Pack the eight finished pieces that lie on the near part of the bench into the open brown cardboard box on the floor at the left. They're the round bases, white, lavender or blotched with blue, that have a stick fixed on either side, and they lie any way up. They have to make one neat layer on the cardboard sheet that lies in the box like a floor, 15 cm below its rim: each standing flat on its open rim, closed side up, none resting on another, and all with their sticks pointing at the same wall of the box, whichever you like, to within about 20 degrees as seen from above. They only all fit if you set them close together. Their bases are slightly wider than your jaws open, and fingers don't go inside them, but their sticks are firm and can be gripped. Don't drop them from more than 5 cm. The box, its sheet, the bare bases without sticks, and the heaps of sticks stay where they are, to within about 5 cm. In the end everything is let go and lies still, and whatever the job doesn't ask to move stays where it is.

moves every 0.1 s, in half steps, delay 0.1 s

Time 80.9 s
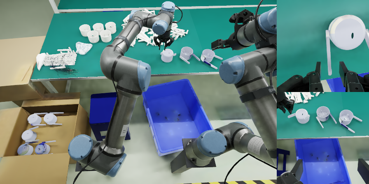C559 R593643400499585552600500502088 L538718474500600500599500486032

L500532498
L500532498500498500500
L500532498
L502530500
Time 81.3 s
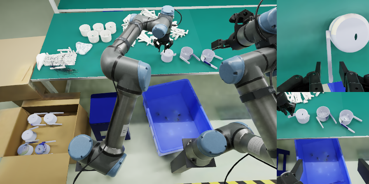C559 R593643400499585552600500502088 L538724474500600500599500487032

L502530500
L500524500
L500518500
L500510500500500500468
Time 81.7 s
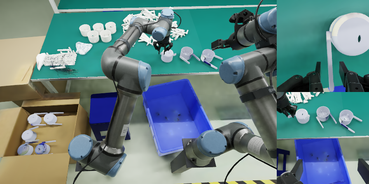C559 R593643400499585552600500502088 L538728474500600500599500487032

L500506500500500500468
L500502500500500500469
L500500500500500500485
L500500500500500500493
